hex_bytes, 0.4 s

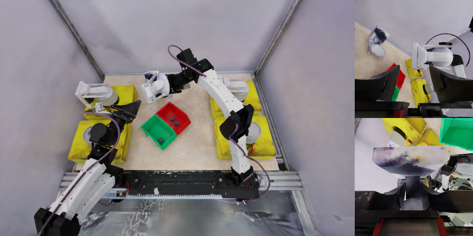R -108 556 470, -80 60 2, 33 48 -81, 41. L -210 569 396, 28 -14 95, 50 -82 -27, 82. Camera 857, -3 87 49, 100 3 0

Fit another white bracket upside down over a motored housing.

80180580E8057F9810FFF80180B7FB8067F7800046
